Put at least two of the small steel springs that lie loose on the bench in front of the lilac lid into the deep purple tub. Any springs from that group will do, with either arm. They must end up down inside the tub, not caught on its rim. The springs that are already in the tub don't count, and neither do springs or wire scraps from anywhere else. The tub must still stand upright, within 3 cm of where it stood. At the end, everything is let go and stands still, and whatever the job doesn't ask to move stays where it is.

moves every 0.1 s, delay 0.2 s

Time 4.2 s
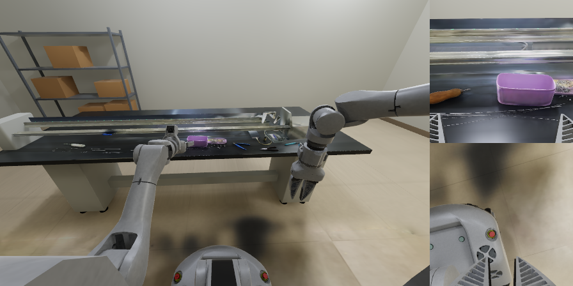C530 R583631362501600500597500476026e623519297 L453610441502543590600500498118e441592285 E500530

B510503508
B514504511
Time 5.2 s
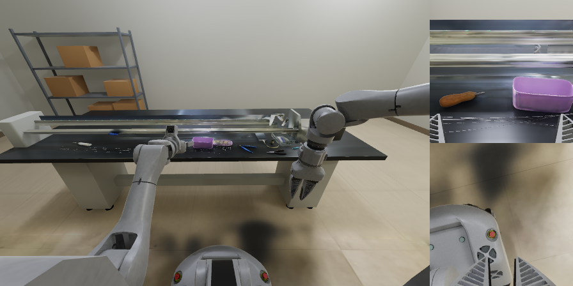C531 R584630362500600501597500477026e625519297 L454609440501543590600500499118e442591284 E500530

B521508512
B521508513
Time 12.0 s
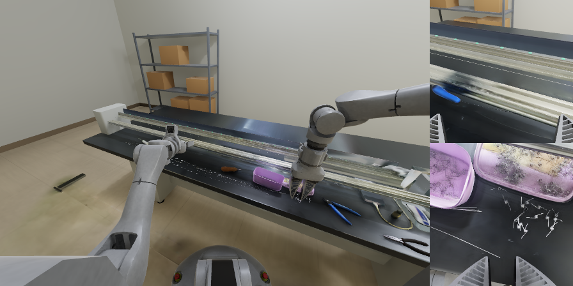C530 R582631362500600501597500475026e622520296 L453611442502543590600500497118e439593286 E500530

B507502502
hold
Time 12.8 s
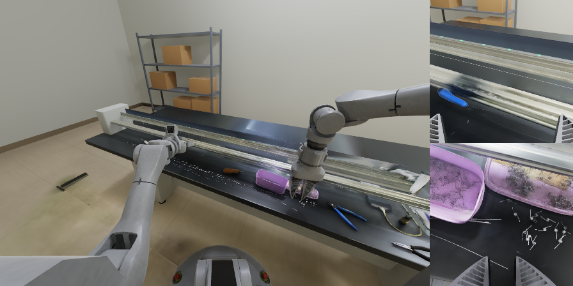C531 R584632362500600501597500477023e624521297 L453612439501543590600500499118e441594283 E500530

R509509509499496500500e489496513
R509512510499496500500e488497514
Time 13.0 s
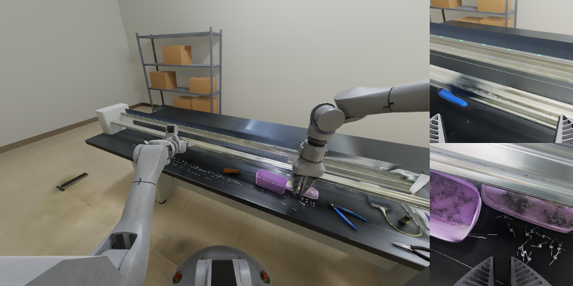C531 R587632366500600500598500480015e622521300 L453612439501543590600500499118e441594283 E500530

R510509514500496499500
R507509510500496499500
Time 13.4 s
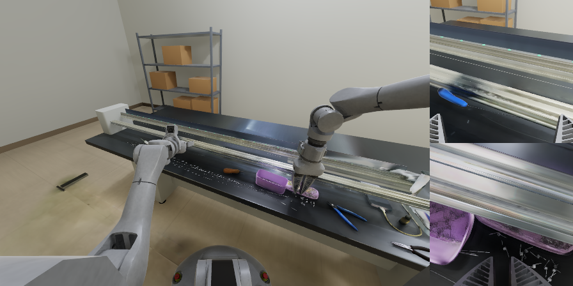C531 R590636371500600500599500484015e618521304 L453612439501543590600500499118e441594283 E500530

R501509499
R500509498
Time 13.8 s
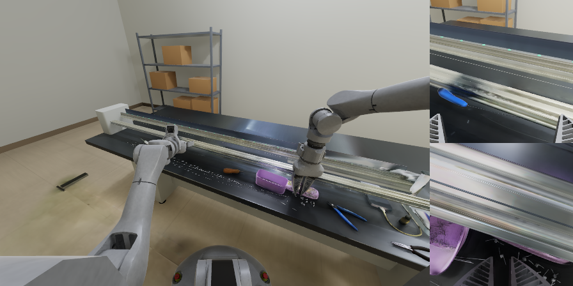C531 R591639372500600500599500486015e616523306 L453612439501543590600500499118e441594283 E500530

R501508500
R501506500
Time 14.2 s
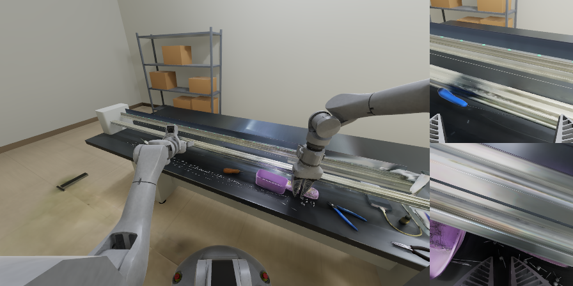C531 R591641372500600499599500486015e616524306 L453612439501543590600500499118e441594283 E500530

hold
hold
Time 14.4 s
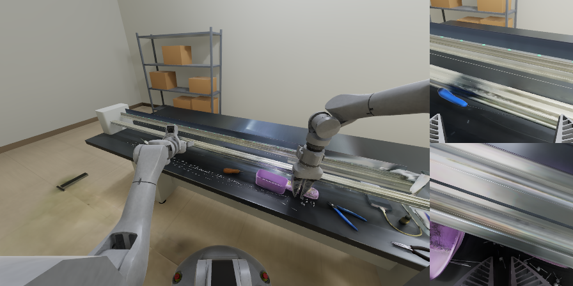C531 R591642372500600499599500486015e616524306 L453612439501543590600500499118e441594283 E500530

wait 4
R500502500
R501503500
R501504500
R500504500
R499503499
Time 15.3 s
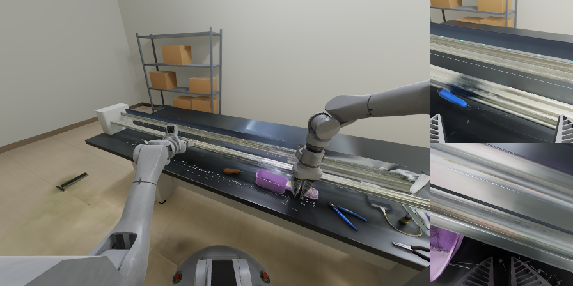C531 R591643372500600499599500486015e616525306 L453612439501543590600500499118e441594283 E500530

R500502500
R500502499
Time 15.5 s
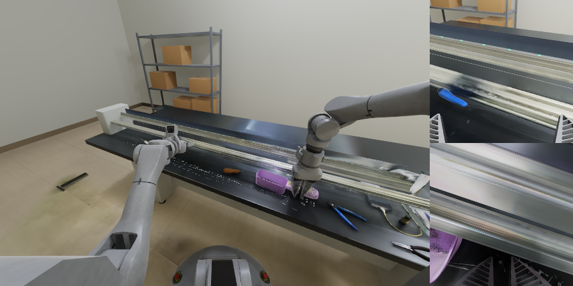C531 R591643372500600499599500486015e615525307 L453612439501543590600500499118e441594283 E500530

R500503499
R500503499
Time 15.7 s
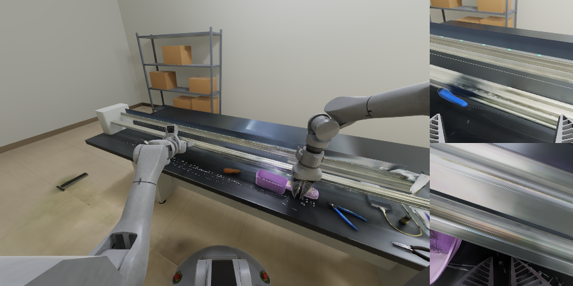C531 R591644372500600500599500486015e615525307 L453612439501543590600500499118e441594283 E500530

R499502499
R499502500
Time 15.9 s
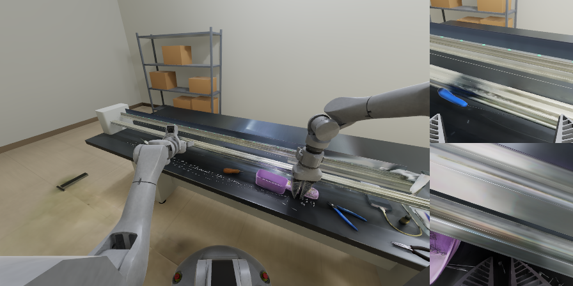C531 R591644372500600499599500486015e615525307 L453612439501543590600500499118e441593283 E500530

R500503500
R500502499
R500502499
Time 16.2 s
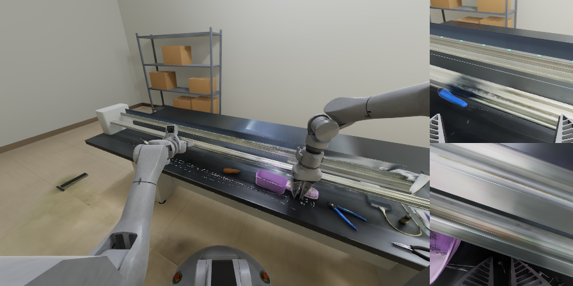C531 R591644372500600500599500486015e615525307 L453611439501543590600500499118e441593283 E500530

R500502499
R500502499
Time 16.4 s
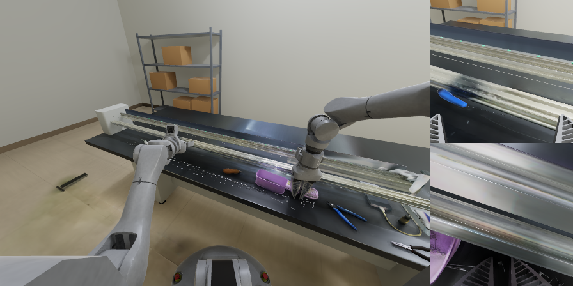C530 R589642374500600500599500486015e613523308 L452609442502543590600500498118e439591286 E500530

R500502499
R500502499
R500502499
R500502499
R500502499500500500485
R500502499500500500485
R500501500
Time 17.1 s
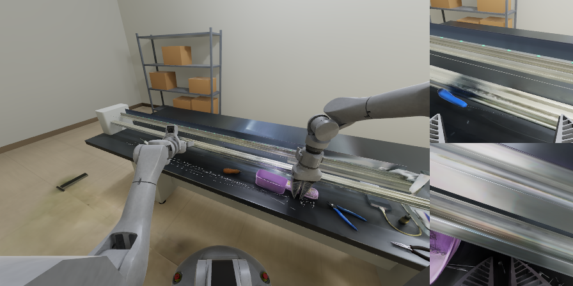C530 R589642374500600500599500486009e613523308 L452609442502543590600500498118e439591286 E500530

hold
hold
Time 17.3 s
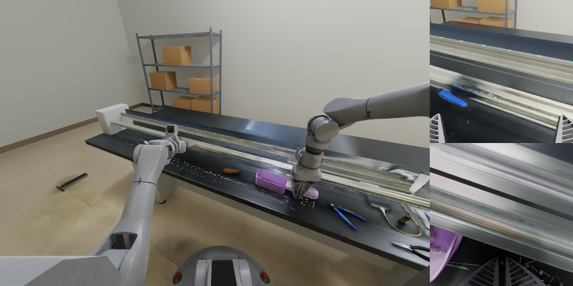C530 R589642373500600499599500486004e613523308 L452609442502543590600500498118e439591286 E500530

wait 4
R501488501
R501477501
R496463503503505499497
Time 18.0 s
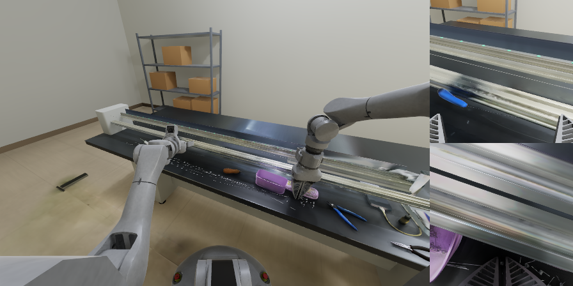C530 R589642373500600500599500486004e613523308 L452609442502543590600500498118e439591286 E500530

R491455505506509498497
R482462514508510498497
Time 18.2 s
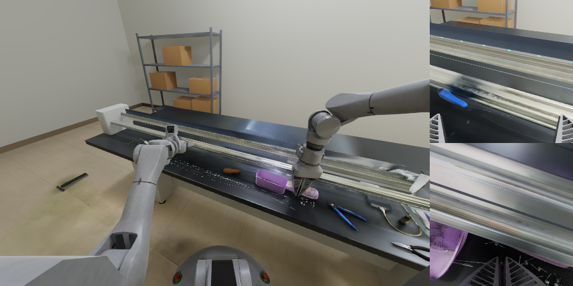C530 R592635375500600500599500485004e618518308 L455607442502543590600500498118e442589286 E500530

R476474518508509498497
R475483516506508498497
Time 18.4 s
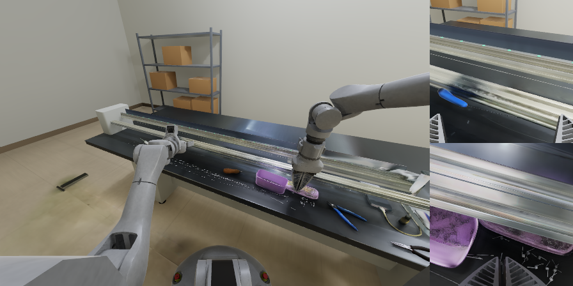C531 R588631374502600505598499479004e619518303 L453611439501543590600500499118e441593283 E500530

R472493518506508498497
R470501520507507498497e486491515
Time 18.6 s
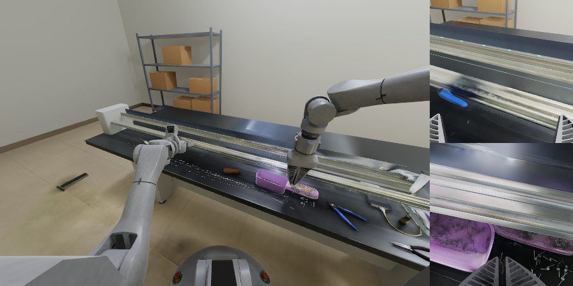C531 R583627377504599509596499472004e619516303 L453611439501543590600500499118e441593283 E500530

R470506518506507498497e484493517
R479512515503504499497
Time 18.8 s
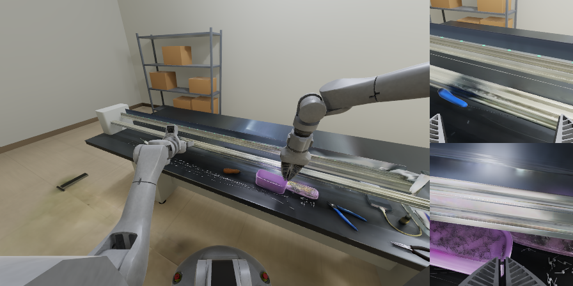C531 R577626381506599514594499467004e617515304 L453611439501543590600500499118e441593283 E500530

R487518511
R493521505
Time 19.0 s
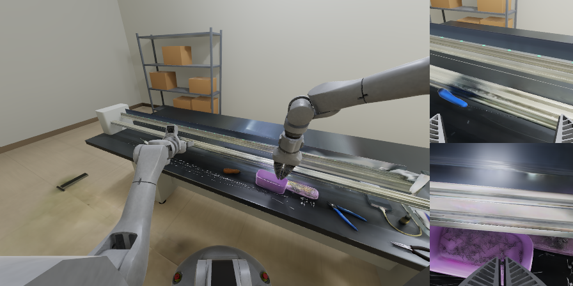C531 R572627385507598518593500463004e614514307 L453611439501543590600500499118e441593283 E500530

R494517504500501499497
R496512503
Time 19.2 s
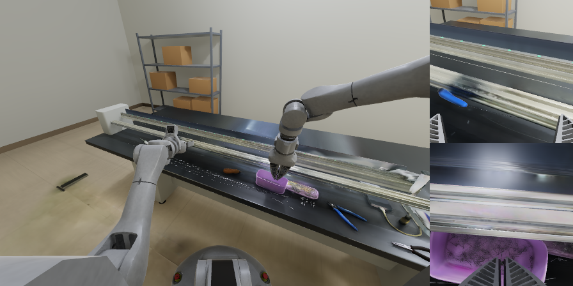C531 R570630387508598518593500462004e612515310 L453611439501543590600500499118e441593283 E500530

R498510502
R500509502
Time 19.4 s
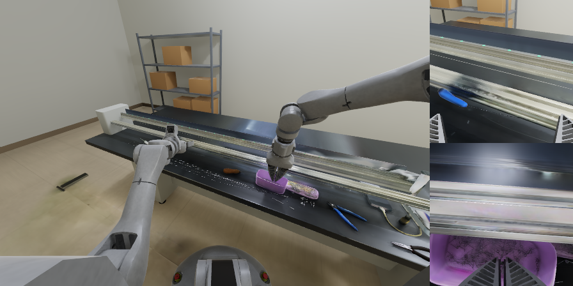C531 R569633388508598518592499461004e610517311 L453611439501543590600500499118e441593283 E500530

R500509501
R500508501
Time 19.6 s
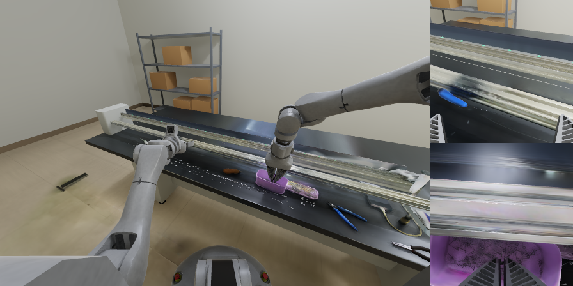C531 R569635388509598518592499461004e610518312 L453611439501543590600500499118e441593283 E500530

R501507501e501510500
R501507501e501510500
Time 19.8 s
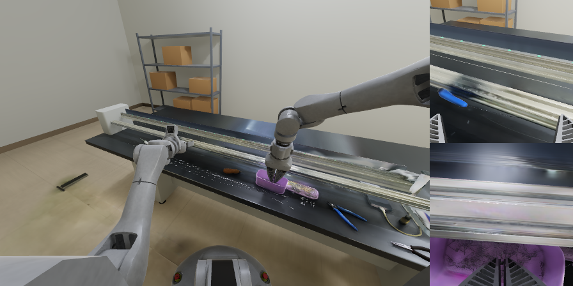C531 R568637389509598518592499461004e609519312 L453611439501543590600500499118e441593283 E500530

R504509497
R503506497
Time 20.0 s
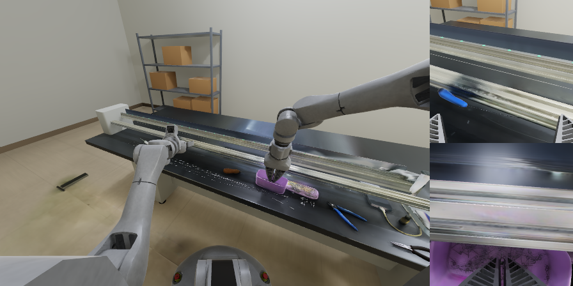C531 R568637390508598519592500462004e609520312 L453611439501543590600500499118e441593283 E500530

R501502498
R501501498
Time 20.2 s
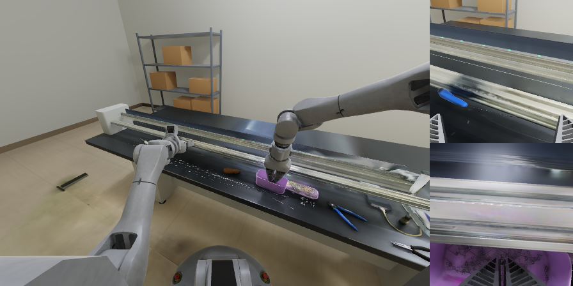C531 R568639389508598519592500461004e609521312 L453611439501543590600500499118e441593283 E500530

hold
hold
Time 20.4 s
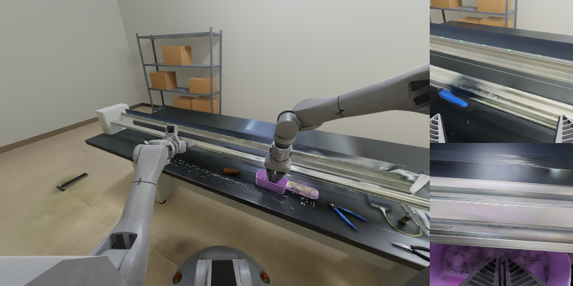C531 R568639389508598519592499461004e609521312 L453611439501543590600500499118e441593283 E500530

R500501499499499500514
R500501499499500500510
R501501500500500500508
hold
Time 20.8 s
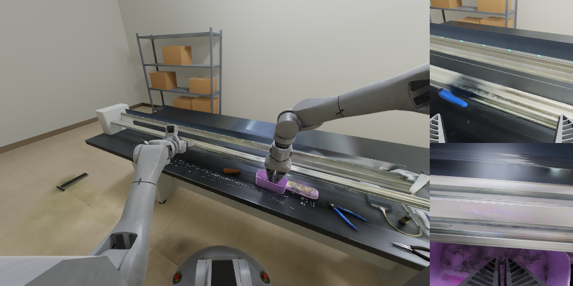C531 R569639389508598518592499462009e609521312 L453611439501543590600500499118e441593283 E500530

hold
hold
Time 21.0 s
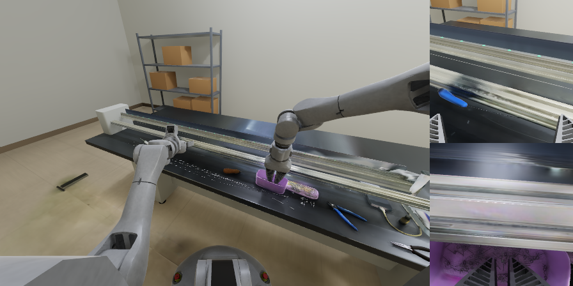C531 R569639389508598518592499462012e609521312 L453611439501543590600500499118e441593283 E500530

R500489499
R499478497
R506467490
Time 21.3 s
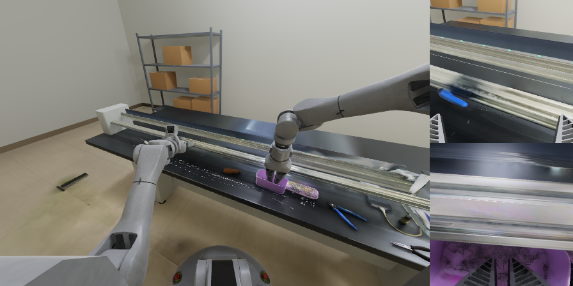C531 R568639389508598518592499462012e609521312 L453611439501543590600500499118e441593283 E500530

R513462484
R522473481498497501500
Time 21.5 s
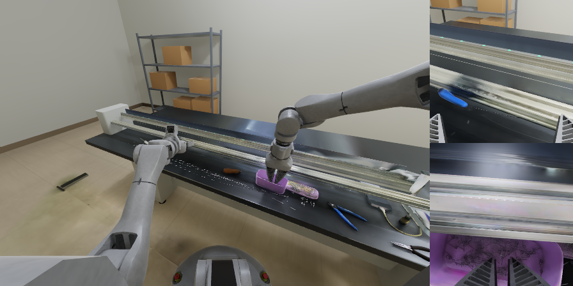C531 R569634387509598518592499462012e611519311 L453611439501543590600500499118e441593283 E500530

R527485480496494502500
R528492481496493501500
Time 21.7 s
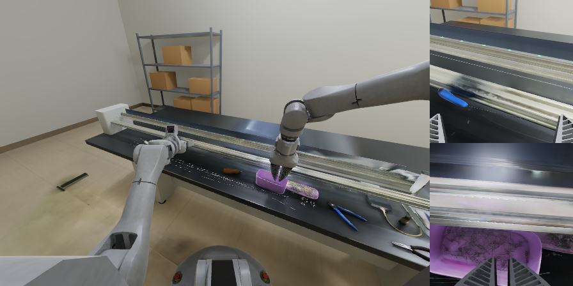C531 R572628384508598517593499462012e615516307 L453611439501543590600500499118e441593283 E500530

R528494482496493502500
R529497481495492502500
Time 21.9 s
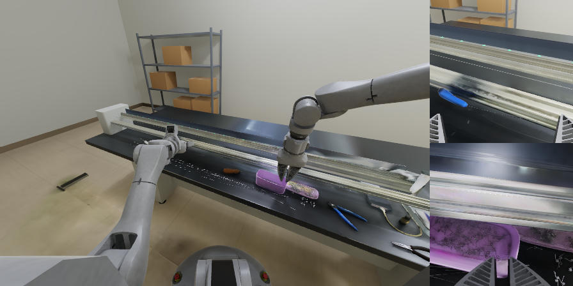C531 R578626379507599515594498467012e618515303 L453611439501543590600500499118e441593283 E500530

R529499481495493502500e508492488
R527505482495493501500e506493491
